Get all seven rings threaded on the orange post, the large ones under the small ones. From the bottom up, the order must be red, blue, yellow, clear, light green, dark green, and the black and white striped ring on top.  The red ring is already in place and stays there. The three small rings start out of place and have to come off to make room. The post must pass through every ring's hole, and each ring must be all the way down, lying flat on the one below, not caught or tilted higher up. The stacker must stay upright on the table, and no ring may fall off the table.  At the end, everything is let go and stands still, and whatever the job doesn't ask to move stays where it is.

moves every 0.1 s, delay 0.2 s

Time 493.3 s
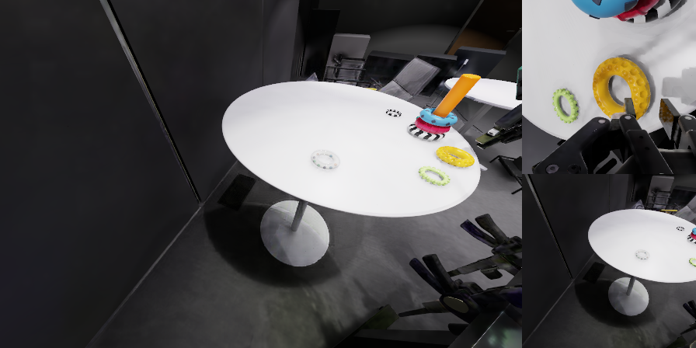C547 R662572345438578493578563508030e656437278

hold
hold
R502502501
R502502502
R501502502
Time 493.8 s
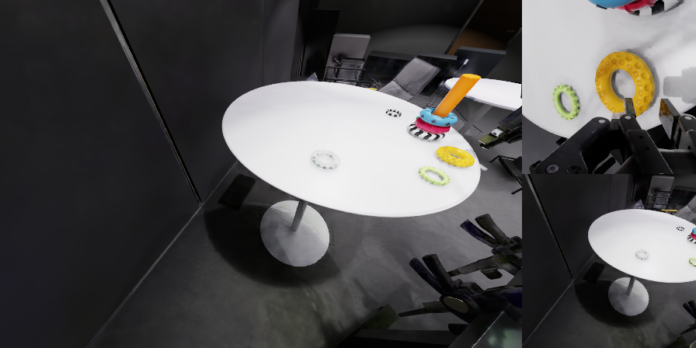C547 R662571343439579493578562509030e655435277

R501502502
R501502502
R501502502
R501502502
R501502502
R499506501
R496511501
R491517500
R487522500
R485522501
R486520501
R488516501
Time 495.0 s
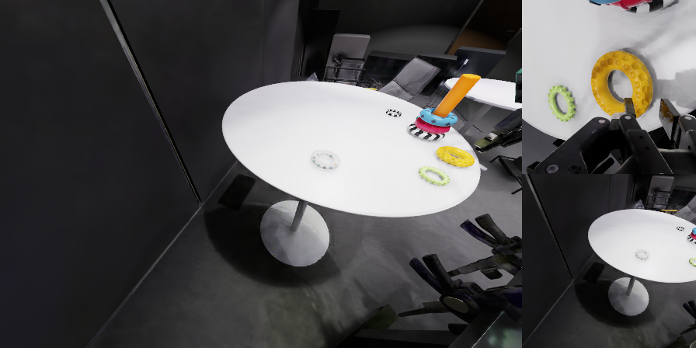C547 R660576343439579492578561509030e655436278

R490512501
R492510501
R492508502
R494506502
R495504502
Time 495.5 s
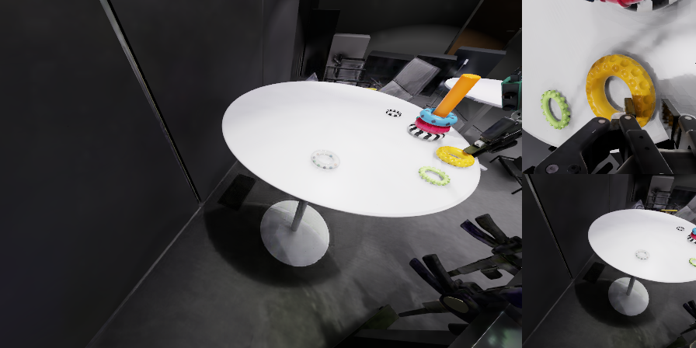C547 R657580343439579492579561509030e654439280

R495504501
R495504501
R496504500
R496504500
R497504499500500501492
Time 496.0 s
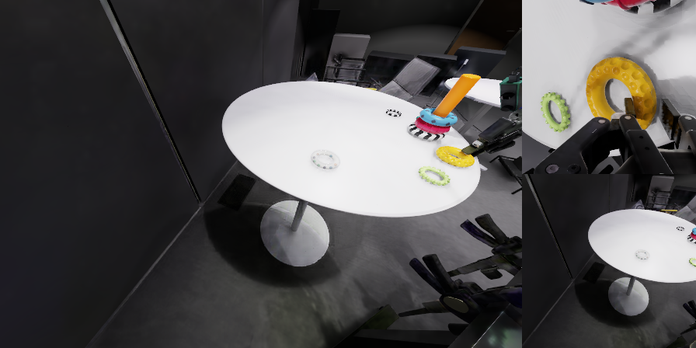C547 R657580343439579493578562509030e654439280

R497504498500500500492
R498503498500500500490
R500499499
R500499499500500500492
R500498499
